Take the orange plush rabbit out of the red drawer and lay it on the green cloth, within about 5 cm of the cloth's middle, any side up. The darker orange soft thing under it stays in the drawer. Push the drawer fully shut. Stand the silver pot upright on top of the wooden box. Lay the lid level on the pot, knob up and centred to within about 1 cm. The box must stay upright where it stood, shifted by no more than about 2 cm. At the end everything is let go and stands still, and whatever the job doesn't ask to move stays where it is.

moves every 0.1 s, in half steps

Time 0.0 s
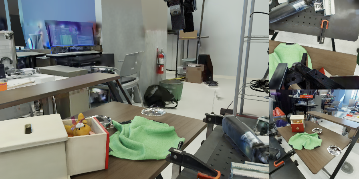C513 R525501363513599490461496408084e621389333

R479514509502506501462
R457530515502512504462
R424552528504520505465
R401570536506526506474
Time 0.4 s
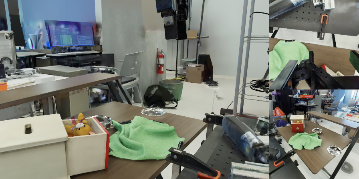C513 R520505365510599491456496410059e617389335

R383580544507530504482
R374588548507530504491
R371588553510532503500
R370590555510532503500
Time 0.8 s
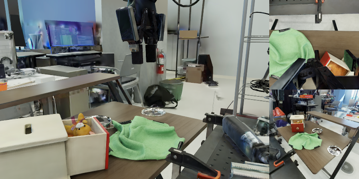C513 R504516370505600493444497417046e600390343

R371588553510532503500
R369588552509530505500
R369590552509530505500
R370592551509528505500
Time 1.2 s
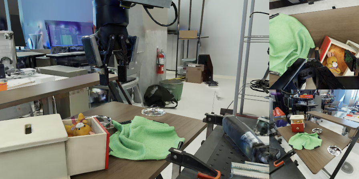C513 R488528376502600497432499426046e582396351

R379588547508524502500
R388586544508520502500
R409570538506514501500
R427556532506508501500
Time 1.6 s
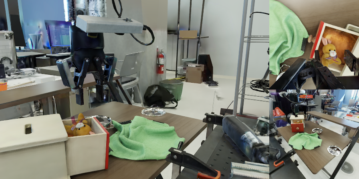C513 R475540381501600498426500433046e568405357

R449534524504504500500
R467516518
R479504513
R487498511
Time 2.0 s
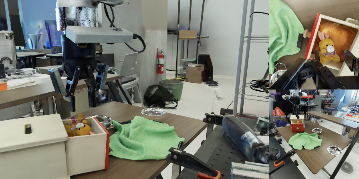C513 R470543383501600498426499433046e564409359

R492498509
R495498509
R496500507
R497500505
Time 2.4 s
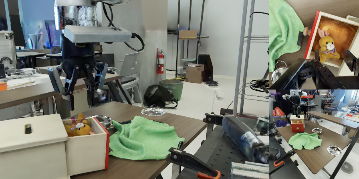C513 R470543383501600500425500434046e563409358

hold
hold
hold
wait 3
R503522499500498500494
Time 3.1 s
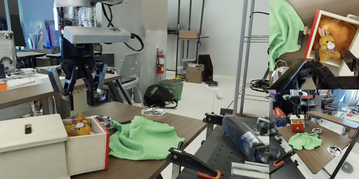C513 R469543384501600500425501434045e563410359

R503546499500494500494
R503566499500494500495
R497578501
R495572502
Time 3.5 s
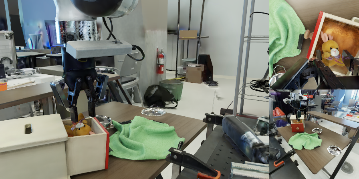C513 R471552383503600500426502433039e560413360

R492560502
R489542503
R489528503
R494516503
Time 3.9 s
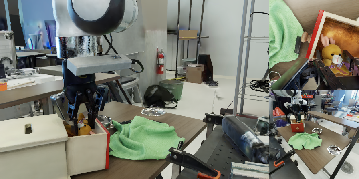C513 R470558383503600500426502432039e557416361

R495508504
R495504504
R495502504
R495502504500498504460
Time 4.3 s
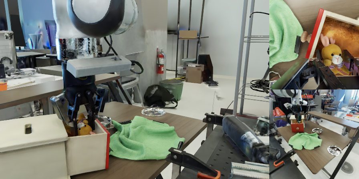C513 R470559384502600500426502432038e556417361

R496502502500498504460
R500502500501498503463
R500500500499498502471
R503500499499498502471
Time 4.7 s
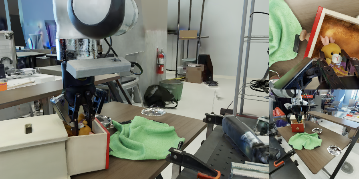C513 R469559384501600500427501432029e556417361

R503498499500498500471
R504498500
R504498500
R504498500
R504498500
R515486494
R525476489
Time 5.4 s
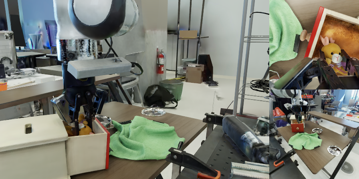C513 R470559384501600500427501431029e556417361

R531448486
R537422484
R537402484
R540392482
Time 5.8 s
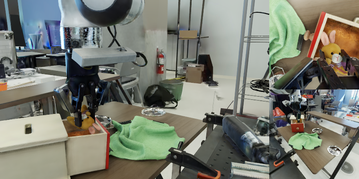C513 R472551383499600502427501431029e561412359

R538416482
R531446481
R524472482495502497490
R518490480493502496490
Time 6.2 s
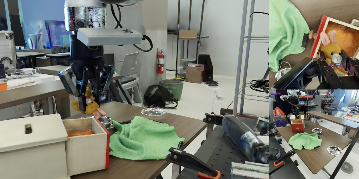C513 R475543383499600503428501431029e566406357

R514494483493502496490
R509492484495502497490
R507490488
R504490493
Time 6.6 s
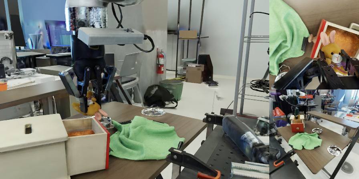C513 R476543381500600501427501432029e567406357

R504492498
R503496499
hold
hold
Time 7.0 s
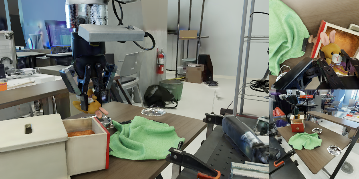C513 R476542381501600500427501432029e568405357

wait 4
R520502518500496500490
R540504534500494500490
R563510552500490500490
R573512562501490503490
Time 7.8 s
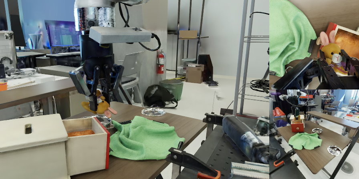C513 R482544385502600500429501429029e569405358

R571514561501490503490
R572518559502490505490
R570522556502488505490
R568524555502488505490
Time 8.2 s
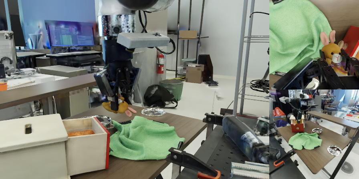C513 R493547394502600499433501426029e573403361

R567528556502488504490
R566532558502488504490
R564534557502488504490
R559544554504490505490
